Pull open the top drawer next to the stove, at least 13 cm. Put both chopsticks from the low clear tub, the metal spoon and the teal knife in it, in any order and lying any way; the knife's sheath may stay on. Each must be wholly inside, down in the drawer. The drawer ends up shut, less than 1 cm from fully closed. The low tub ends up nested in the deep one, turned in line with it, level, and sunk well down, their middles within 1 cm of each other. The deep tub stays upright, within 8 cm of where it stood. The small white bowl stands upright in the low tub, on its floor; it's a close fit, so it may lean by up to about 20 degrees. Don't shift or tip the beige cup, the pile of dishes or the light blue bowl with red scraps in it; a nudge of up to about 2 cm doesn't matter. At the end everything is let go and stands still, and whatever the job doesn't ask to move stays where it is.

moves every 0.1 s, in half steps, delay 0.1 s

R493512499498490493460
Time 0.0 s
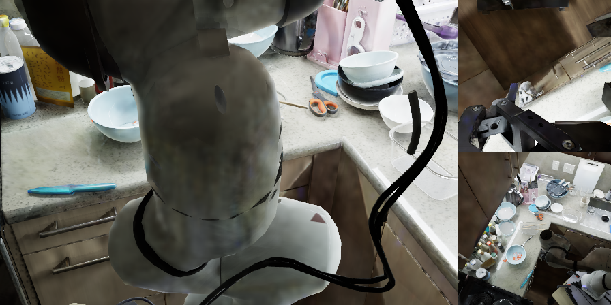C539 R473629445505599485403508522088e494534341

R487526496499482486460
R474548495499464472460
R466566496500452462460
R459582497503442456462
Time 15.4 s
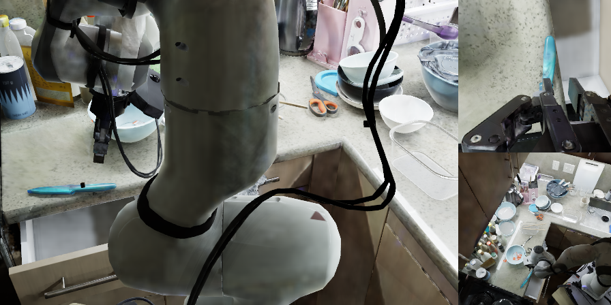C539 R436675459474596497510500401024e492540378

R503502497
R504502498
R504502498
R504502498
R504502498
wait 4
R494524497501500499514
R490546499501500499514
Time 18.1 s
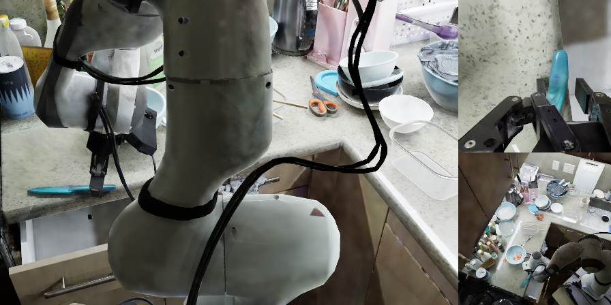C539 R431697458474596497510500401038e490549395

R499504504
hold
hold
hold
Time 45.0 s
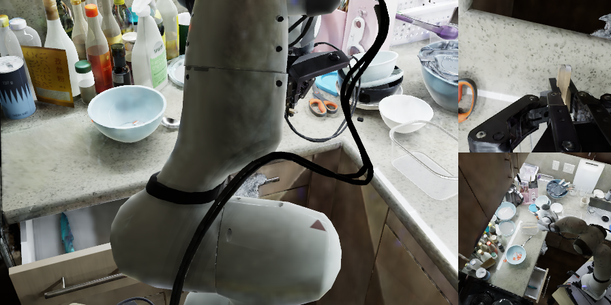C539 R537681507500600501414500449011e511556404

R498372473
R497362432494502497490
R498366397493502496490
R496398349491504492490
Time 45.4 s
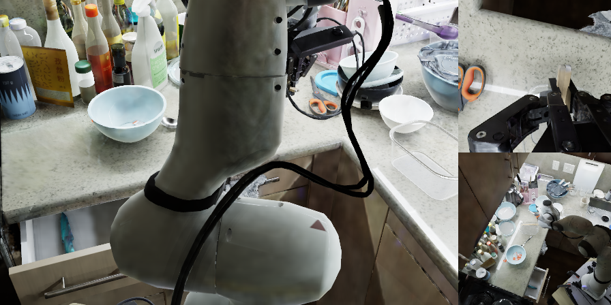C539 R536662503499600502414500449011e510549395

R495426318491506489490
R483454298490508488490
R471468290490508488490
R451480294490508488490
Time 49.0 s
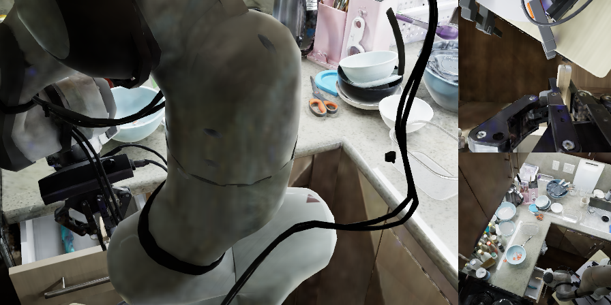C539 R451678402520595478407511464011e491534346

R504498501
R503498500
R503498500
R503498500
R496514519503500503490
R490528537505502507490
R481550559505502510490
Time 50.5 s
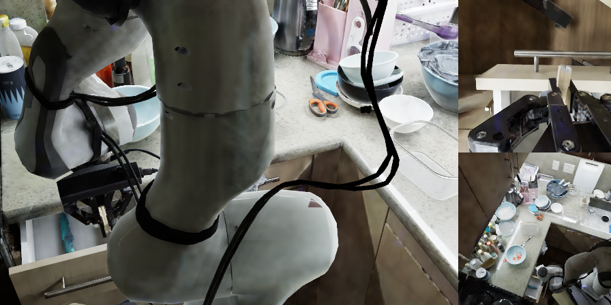C539 R443697427506599489406502466011e487541379

R467574573511504518490
R470572568516502518490
R473570562519502518490
R475570550519502518490
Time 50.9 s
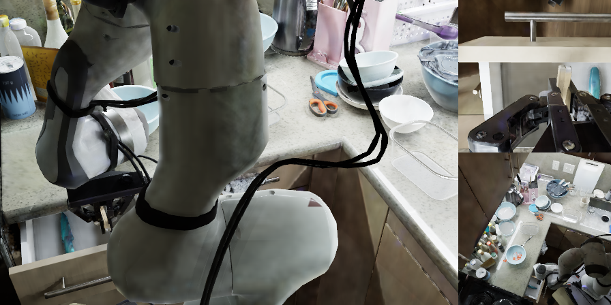C539 R439706437497600497406496466011e485548391

R478568545518502516490
R482566537517502514490
R486564533517500514490
R488562527517500514490
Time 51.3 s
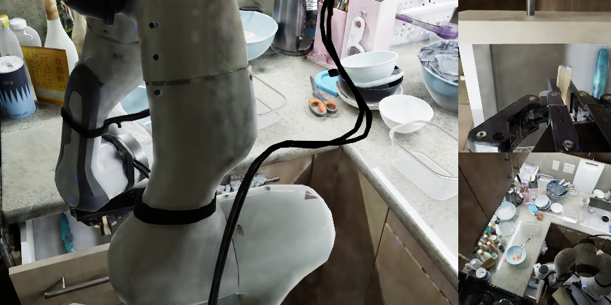C539 R437714443489599507406492466011e480554398

R491560524517500514490
R494560521517500511490
R497560521517500511490
R497558521516500509490
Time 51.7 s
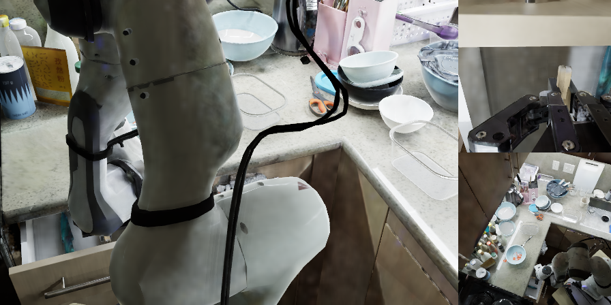C539 R435721445482597516407489464011e472562403

R499558521516502509490
R504544523512502505490
R506532520509502503490
R508520518506502500490
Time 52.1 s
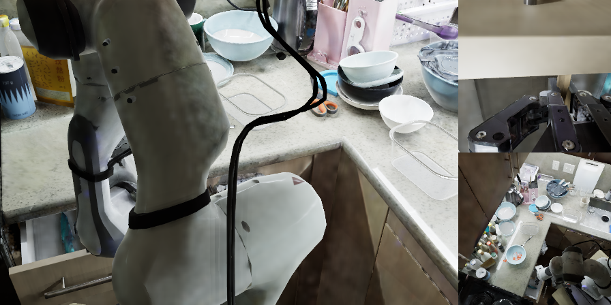C539 R434727445478595520408487463011e466568405

R509510517
R510508515
R510508512
R509508508
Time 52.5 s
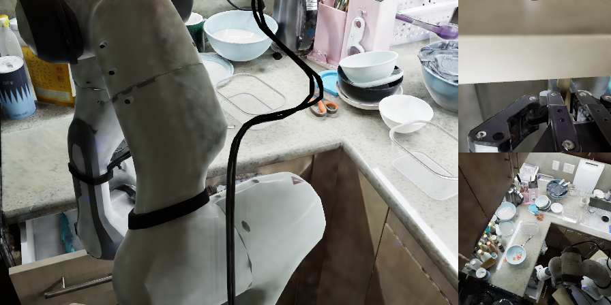C539 R434727447478595522408487464011e465570406

R507508504
R504506501
hold
hold
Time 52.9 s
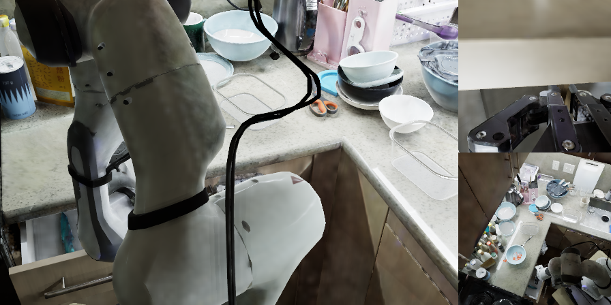C539 R435728447479595522408488464011e465571406

hold
hold
hold
R500498500500500500525
R500498500500500500525
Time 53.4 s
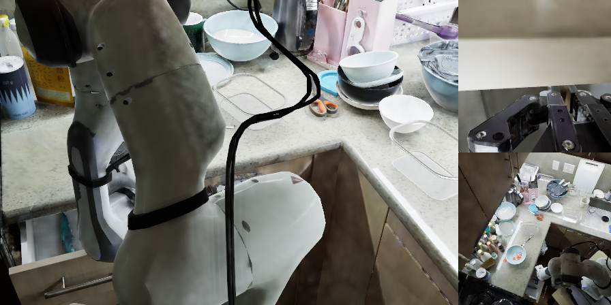C539 R435728447479595523408488464011e465571406

R500498500500500500524
R500498500500500500515
R500498500500500500507
hold
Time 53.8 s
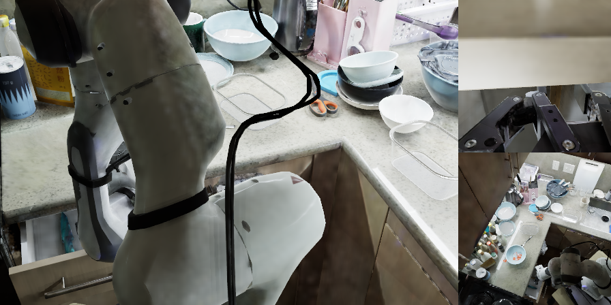C539 R435728447479595523408488464036e465571406

hold
hold
hold
hold
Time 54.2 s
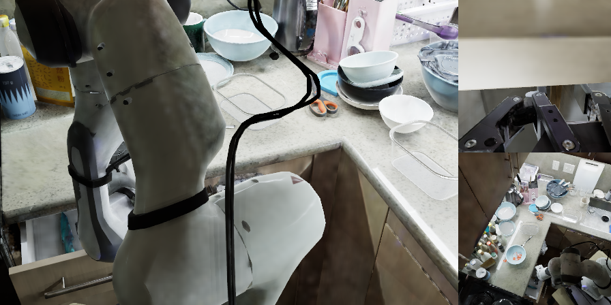C539 R435728448479595523408488464036e464569405

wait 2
R505472494501502499500
R512446487503502494500
R522410477504504490500
R528380464502504486500
R537362455501504484500
R542352452499504483500
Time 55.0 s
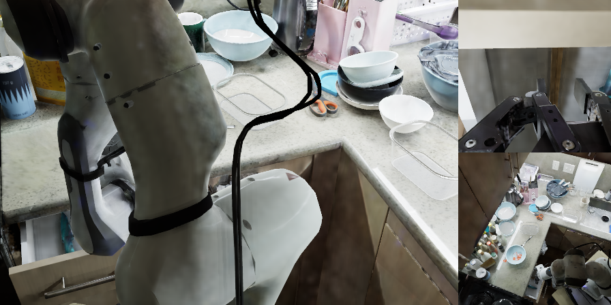C539 R437716448483595527407494465036e466560396

R562360481497502483500
R577370508492498485500
R597390554488494486500
R612406593488492486500
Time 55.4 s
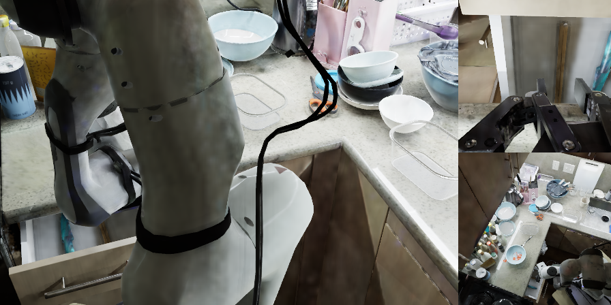C539 R444698449491596526406501465036e476546383

R620418620488488486500
R620424639490486485500
R610432640488486486500
R596438638487486485500
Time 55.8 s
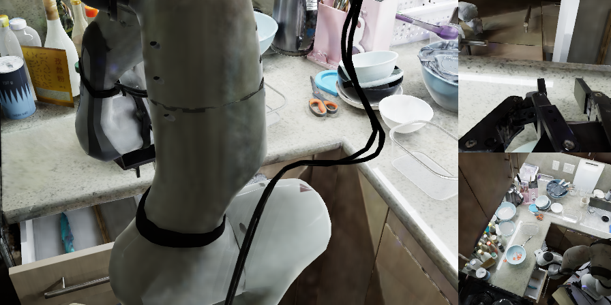C539 R464686469496597522409506460036e490541381

R589440637485486486500
R589444640485486486500
R592450645487486488500
R596456649487486488500
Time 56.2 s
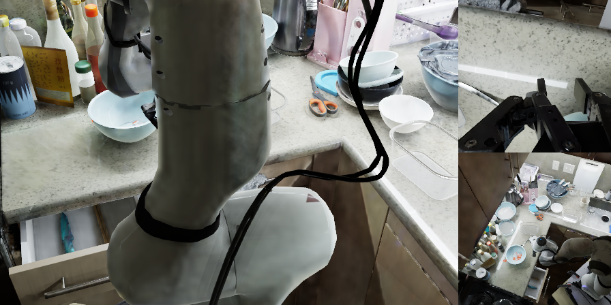C539 R478674488502598518412510453036e494542384

R598460653487486485500
R599462655487486485500
R596464649487488485500
R596468644490488485500
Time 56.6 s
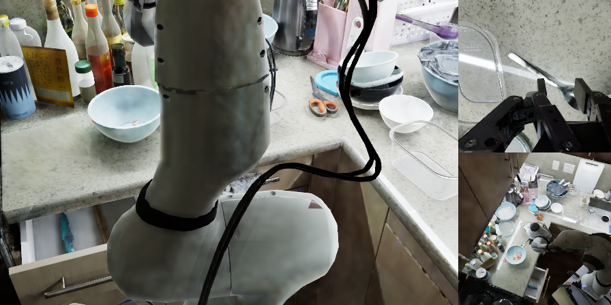C539 R492665508507599514416513447036e496547393

R581478619491490486500
R567488595492492488500
R545500561493496490500
R531506537494498492500
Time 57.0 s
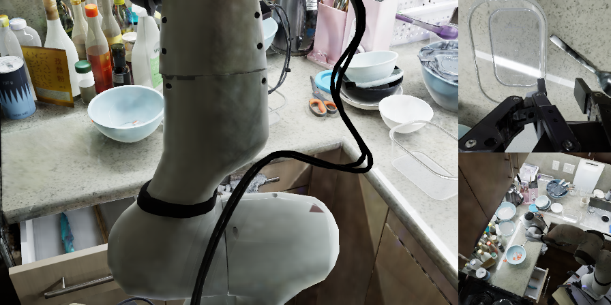C539 R500660523510599512419515443036e497553402

R522510520494498492500
R520508511495500493500
R520508508495500493500
R520506505495500493500
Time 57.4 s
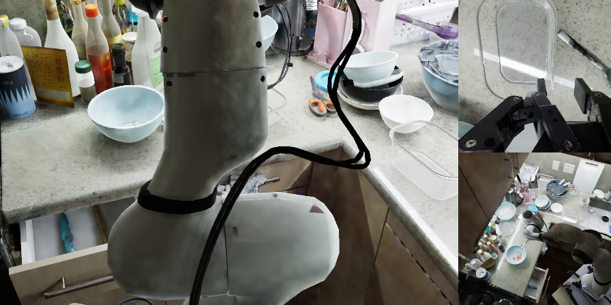C539 R501660524511599511420515442036e498556405

R517506505497500494500
R513504504
R506504503
hold
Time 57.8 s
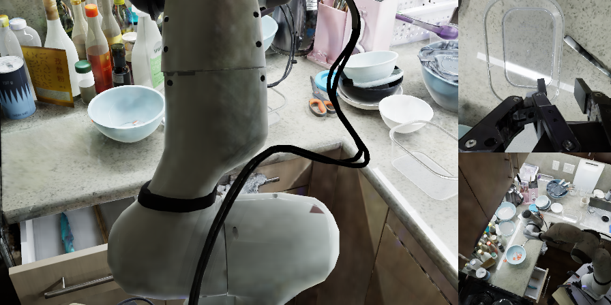C539 R504661525513599510421516441036e498557406

R496500499
R496498499
R497498497
hold
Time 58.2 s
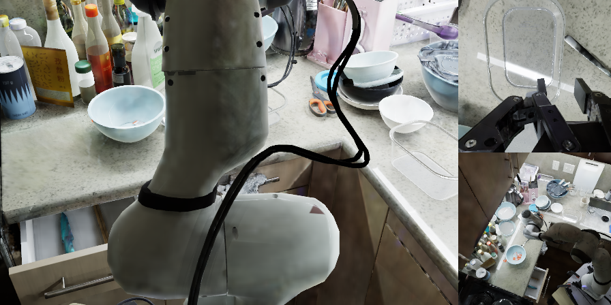C539 R503661525513599510421516441036e498557406

hold
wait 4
R498524496
R498550496
R500582494
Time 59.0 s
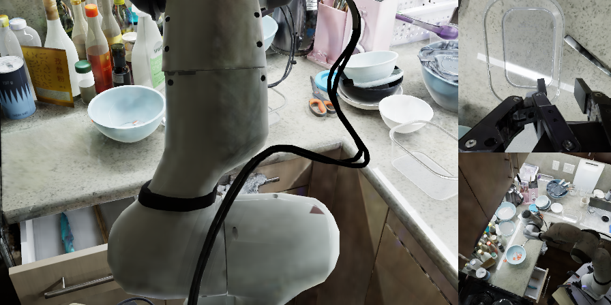C539 R503663525513599509420516442036e498558407

R499604499
R500604503
R500594506
R503572508
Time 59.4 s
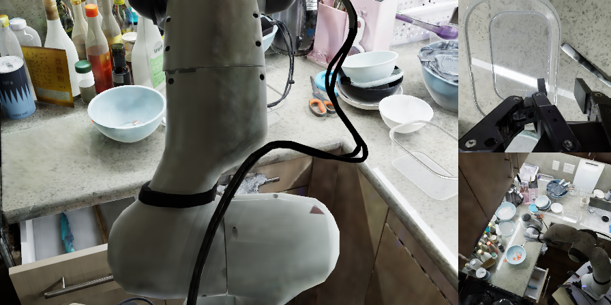C539 R503677523513599507420515442036e498561410

R503554511
R503542511
R505538513
R503528511
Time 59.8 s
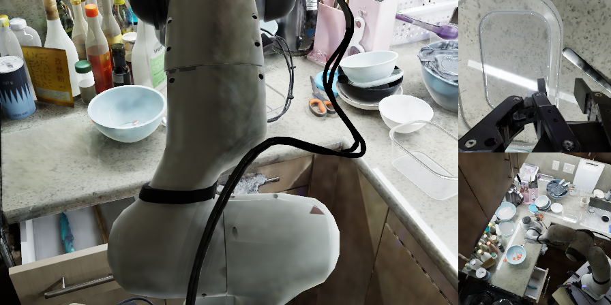C539 R504684523513599507420515442036e498565413

R503518511
R500512511
R500506511
R500506511
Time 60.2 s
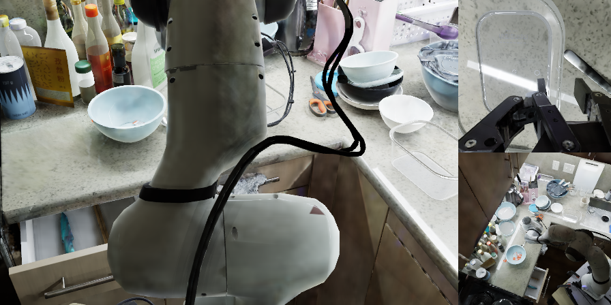C539 R504686523513599507420515442036e498566413

R500506511
R500506508
R502506504
R501504501
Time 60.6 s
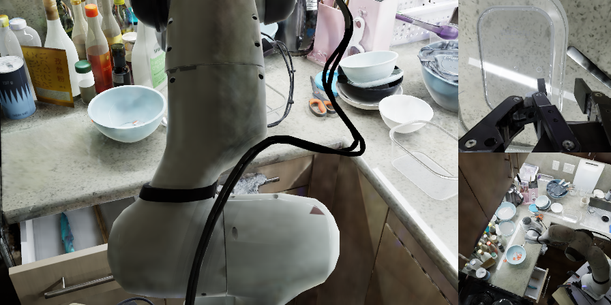C539 R504686525513599509420516442036e498566414

hold
hold
hold
hold
R499498499500502500464
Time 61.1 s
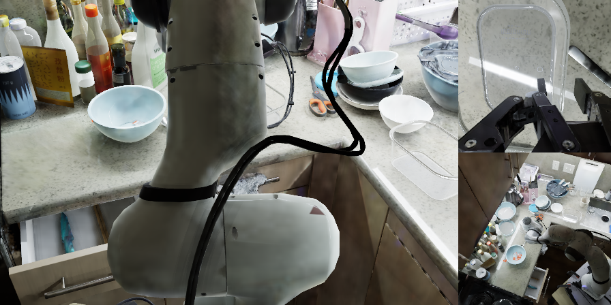C539 R504686525513599510420516442036e498566414

R499498499500502500464
R499498499500502500467
R499498499500500500477
R499498499500500500486
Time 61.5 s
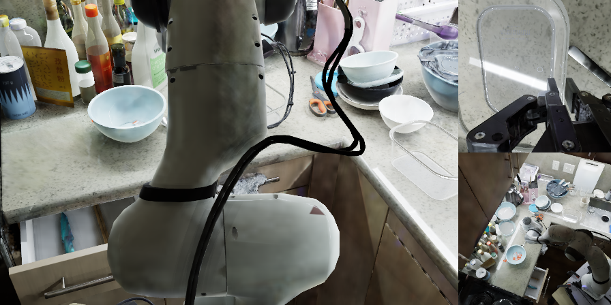C539 R504686525513599510420516442005e498566414

R499498499500500500495
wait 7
R499472499
R501446499
R515406490
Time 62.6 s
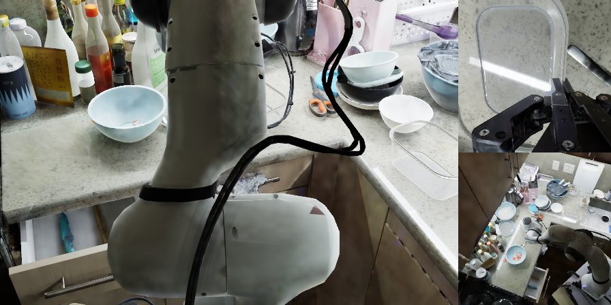C539 R504685526513599511420517443004e498565413

R527374476
R569372447494502500496
R605384420494504500496
R636412397494504500496
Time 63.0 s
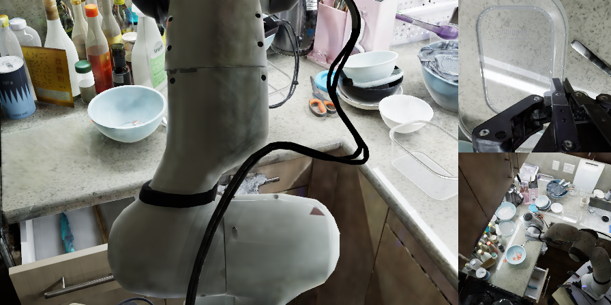C539 R510668524514598511418518445004e501558406

R649434384496502502496
R650454377494502503496
R643464379
R637472385499502504496
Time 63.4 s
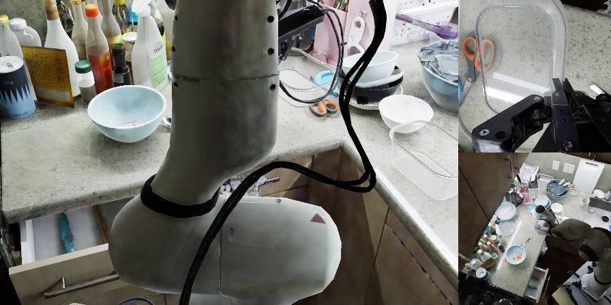C539 R535659508516598508417518448004e506548395

R635476390
R635480393503502506496
R635482396503502506496
R638486399503502506496
